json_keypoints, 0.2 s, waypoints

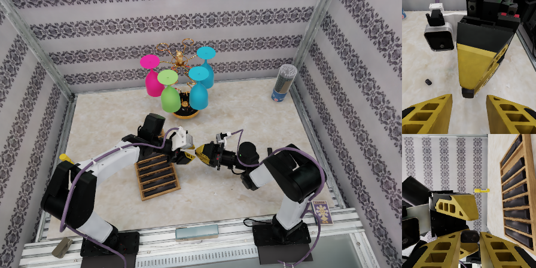R 278 -22 154, 31 95 -2, -3 -2 -100, 18. L 279 1 154, 1 -86 -51, -100 -1 1, 35. Camera -127 -14 933, 53 -2 -85, -5 -100 0
{"right": {"points": [241.2, -136.4, 156.4, 278.8, -22.0, 172.8, 277.8, -22.6, 134.6]}, "left": {"points": [278.1, 104.1, 215.4, 251.9, 0.5, 154.2, 306.5, 1.3, 153.9]}}

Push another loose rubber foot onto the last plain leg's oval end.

{"right": {"points": [241.7, -136.1, 156.2, 278.7, -21.6, 169.9, 277.9, -22.1, 137.6]}, "left": {"points": [277.9, 104.6, 214.8, 266.3, 1.2, 153.8, 290.2, 1.4, 153.6]}}
